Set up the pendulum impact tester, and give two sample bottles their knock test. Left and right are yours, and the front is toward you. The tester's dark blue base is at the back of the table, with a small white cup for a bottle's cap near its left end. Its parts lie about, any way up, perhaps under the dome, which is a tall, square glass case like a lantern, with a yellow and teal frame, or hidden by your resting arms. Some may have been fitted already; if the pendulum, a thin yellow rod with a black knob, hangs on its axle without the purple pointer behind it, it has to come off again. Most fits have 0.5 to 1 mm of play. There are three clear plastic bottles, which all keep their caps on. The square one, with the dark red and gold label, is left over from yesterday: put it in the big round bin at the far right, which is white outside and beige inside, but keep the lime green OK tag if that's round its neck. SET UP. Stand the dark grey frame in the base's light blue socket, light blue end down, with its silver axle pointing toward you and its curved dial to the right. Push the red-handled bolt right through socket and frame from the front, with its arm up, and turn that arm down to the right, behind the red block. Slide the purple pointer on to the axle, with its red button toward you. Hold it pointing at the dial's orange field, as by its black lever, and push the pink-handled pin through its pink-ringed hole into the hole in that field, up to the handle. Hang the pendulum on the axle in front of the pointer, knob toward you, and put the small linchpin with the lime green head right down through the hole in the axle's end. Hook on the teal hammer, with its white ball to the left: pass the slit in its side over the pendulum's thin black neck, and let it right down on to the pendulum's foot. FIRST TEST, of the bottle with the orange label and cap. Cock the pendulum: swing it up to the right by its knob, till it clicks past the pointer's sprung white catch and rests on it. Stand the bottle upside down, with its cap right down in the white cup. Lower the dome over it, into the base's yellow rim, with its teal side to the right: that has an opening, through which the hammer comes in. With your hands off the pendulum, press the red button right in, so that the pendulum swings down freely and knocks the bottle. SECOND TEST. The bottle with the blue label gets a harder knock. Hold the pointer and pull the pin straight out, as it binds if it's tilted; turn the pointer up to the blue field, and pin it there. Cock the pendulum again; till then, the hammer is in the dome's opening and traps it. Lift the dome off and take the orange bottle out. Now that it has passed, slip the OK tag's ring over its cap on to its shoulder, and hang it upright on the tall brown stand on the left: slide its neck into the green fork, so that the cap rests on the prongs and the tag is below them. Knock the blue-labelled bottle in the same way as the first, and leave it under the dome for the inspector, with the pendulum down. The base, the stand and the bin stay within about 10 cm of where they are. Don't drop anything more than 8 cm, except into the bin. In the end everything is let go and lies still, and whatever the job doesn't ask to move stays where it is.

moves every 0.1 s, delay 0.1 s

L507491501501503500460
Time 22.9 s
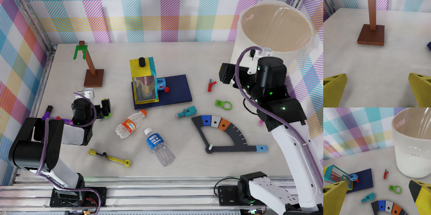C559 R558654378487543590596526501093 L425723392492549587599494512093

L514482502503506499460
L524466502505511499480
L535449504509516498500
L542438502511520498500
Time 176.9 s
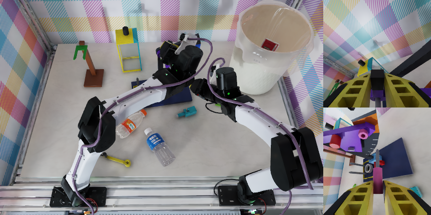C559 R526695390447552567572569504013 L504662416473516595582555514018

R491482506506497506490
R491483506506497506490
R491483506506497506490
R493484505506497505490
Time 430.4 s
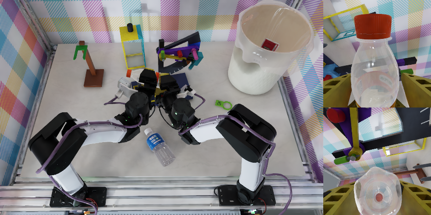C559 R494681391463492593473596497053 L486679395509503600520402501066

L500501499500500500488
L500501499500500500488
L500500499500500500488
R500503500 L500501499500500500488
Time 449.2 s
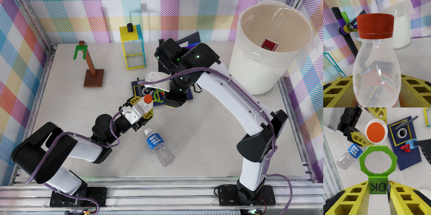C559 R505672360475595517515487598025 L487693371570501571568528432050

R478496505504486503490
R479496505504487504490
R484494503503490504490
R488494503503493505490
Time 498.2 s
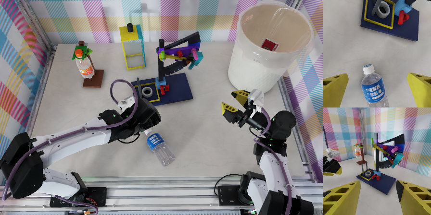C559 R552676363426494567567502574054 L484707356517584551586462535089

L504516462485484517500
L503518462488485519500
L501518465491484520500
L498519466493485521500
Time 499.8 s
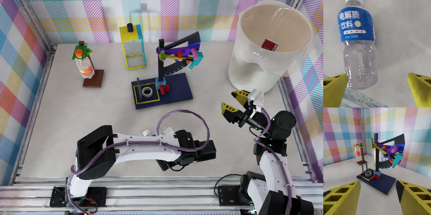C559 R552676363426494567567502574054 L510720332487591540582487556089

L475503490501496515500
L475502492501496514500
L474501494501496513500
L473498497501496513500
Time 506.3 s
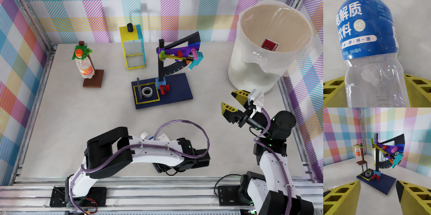C559 R552676363426494567567502574054 L500732333471587541581499559063

L501450509494493493500
L498450515490489490500
L495455519485486487500
L493460518482486486500
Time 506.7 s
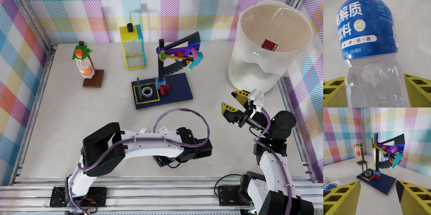C559 R552676363426494567567502574054 L501722339474590534574497567063

L495461514481487484500
L497460513481489482500
L498456513482490479500
L498453513483491477500
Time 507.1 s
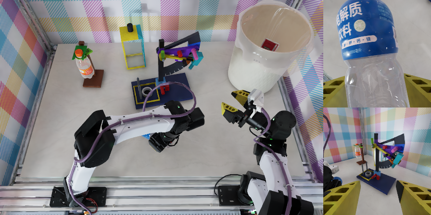C559 R552676363426494567567502574054 L498716347482597515560499580063

L498449513485491476500
L498446513486492474500
L497444513487493473500
L496441513489493472500
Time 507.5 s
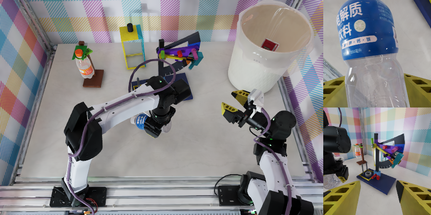C559 R552676363426494567567502574054 L496705355500600501547499588063

L494438513491494471500
L494435512493495470500
L492432511495495468500
L492430511497496467500
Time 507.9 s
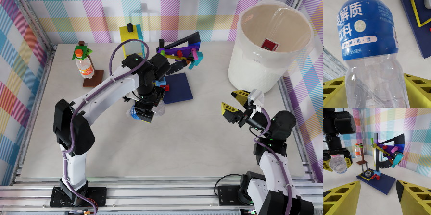C559 R552676363426494567567502574054 L491693364522597496534497594063

L492430511499496467500
L493429513502497466500
L495432515504497466500
L496433518507498466500
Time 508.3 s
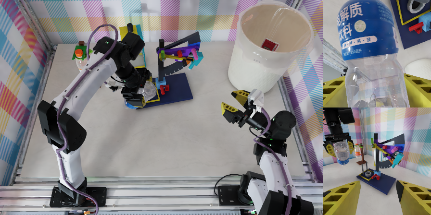C559 R552676363426494567567502574054 L485679373545589498521492598063

L501440524509499466500
L505446530512500467500
L510454526513501471500
L517466532515502474500
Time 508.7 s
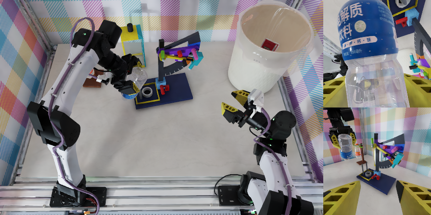C559 R552676363426494567567502574054 L481671381563578503510489599063

L522477538515503476500
L523487544513502476500
L518490537510502480500
L517499539508502481500
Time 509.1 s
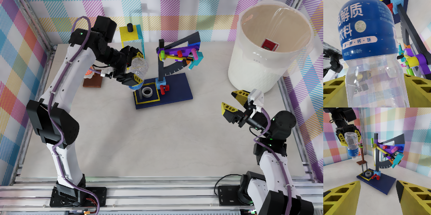C559 R552676363426494567567502574054 L484671390573568509506480598063

L516500539508502481500
L516501539508502481500
L514503534505502482500
L512501528503503484500
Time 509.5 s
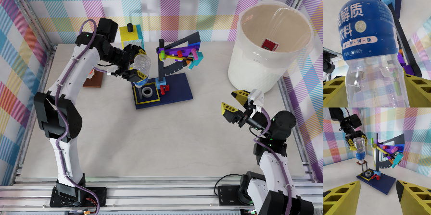C559 R552676363426494567567502574054 L486678399578561510503480598063

L511497522502503486500
L508499520501503488500
L507502519501502491500
L504504518501502492500
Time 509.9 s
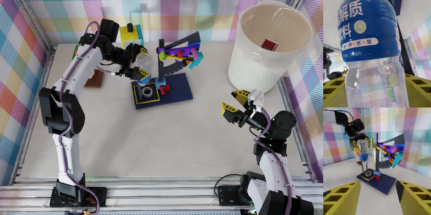C559 R552676363426494567567502574054 L488681403582557507502485599062

L504496515502502492500
L504487513504502491500
L505483512504502490500
L506485511502502490500
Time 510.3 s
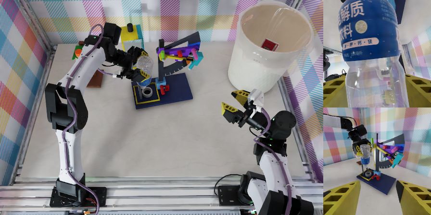C559 R552676363426494567567502574054 L488686405582557505501489599062

L506484510503503490500
L505483508503503490500
L505481505504503490500
L505479504504503490500
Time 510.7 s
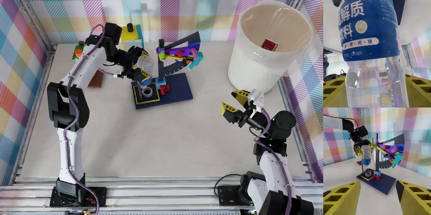C559 R552676363426494567567502574054 L488687406582557505501490600062

L505479504504503491500
L505480504504503491500
L504482504504502492500
L503488502503502494500
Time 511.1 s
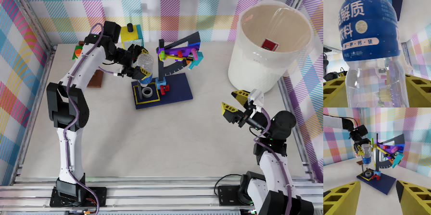C559 R552676363426494567567502574054 L489684407584553505501489599062

L503493502502502496500
L503495502502501497500
L502497502
hold
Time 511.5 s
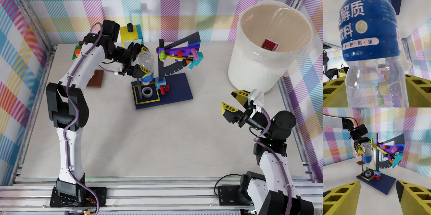C559 R552676363426494567567502574054 L490682407587550505502487599062

hold
hold
L500502499
L499502499
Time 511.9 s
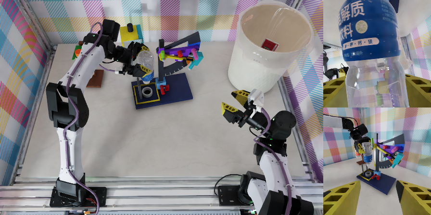C559 R552676363426494567567502574054 L490682407587549505502487599062

L499502499
L499502499
L499502499
L499502499
L499502499
L500502499
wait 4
L499506499498502498500
L498513499496504496500
L498521498496504496500
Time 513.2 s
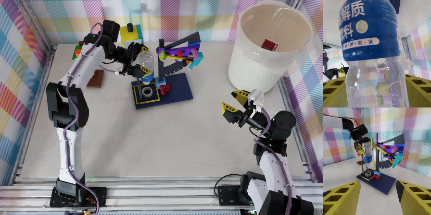C559 R552676363426494567567502574054 L490682407587549504502488599062

L498527498496504496500
L499522497497504497500
L501516500501504497500
L501512502503503497500
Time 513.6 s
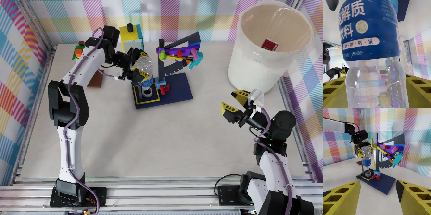C559 R552676363426494567567502574054 L488689406588548500503494600062

L501513501503503497500
L501511501503503497500
L501508502503502497500
L500508502502502497500
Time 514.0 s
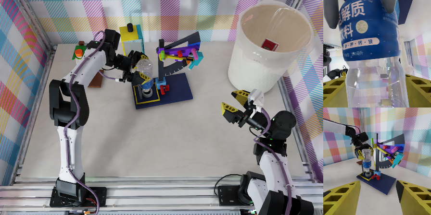C559 R552676363426494567567502574054 L488693406588548500503493600062

L500509501502502497500
L500508501502502497500
L501507501502502498500
L501503501502502498500
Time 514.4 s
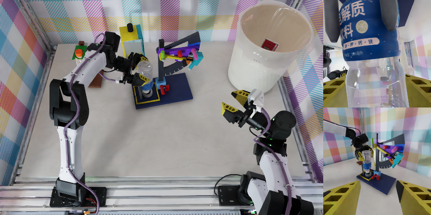C559 R552676363426494567567502574054 L488695406588547500503493600062

L501502501502502498500
L501502501502502498500
L501502501502502498500
L501502500502502498500
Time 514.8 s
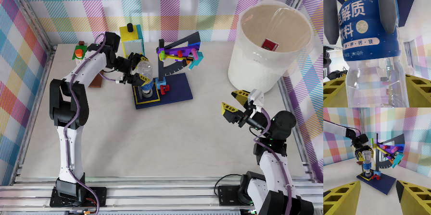C559 R552676363426494567567502574054 L488695407588547501503492600062

L501502500501502498500
L501503500
L501502500
hold
